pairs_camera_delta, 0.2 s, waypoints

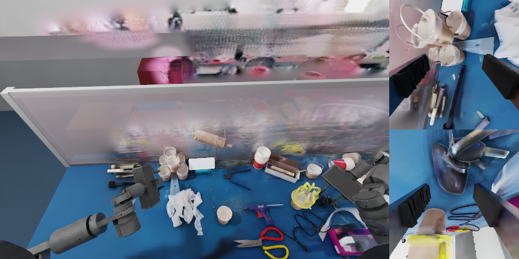R 667 354 947, -41 78 47, 47 62 -63, 55. L -167 237 880, 23 5 97, 27 96 -12, 68. Base. Camera 960, -1 -71 -71

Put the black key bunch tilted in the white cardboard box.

R: position x=+0 y=+8 z=+9 rotation rx=+0.0 ry=-0.1 rz=+0.1 grip=+1 | L: position x=+0 y=+0 z=+0 grip=-1 | base forward=+0 left=+0 turn_left=+0.0
